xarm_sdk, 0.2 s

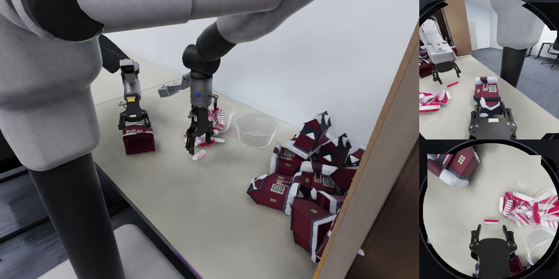R 335 -80 43, 0 0 -100, 99 11 0, 65. L 247 137 32, -48 -80 -37, -86 52 0, 60. Camera -115 -579 522, 58 59 -56, 72 -69 2
right.set_servo_cartesian([334.9, -79.8, 43.5, -179.9, 0.1, 96.1])
right.set_gripper_position(788)
left.set_servo_cartesian([247.2, 136.9, 32.3, 179.9, -68.5, -120.9])
left.set_gripper_position(725)

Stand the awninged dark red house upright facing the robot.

right.set_servo_cartesian([335.2, -78.6, 32.7, -179.9, 0.2, 96.0])
right.set_gripper_position(795)
left.set_servo_cartesian([246.9, 137.0, 31.1, 179.7, -68.5, -120.9])
left.set_gripper_position(565)
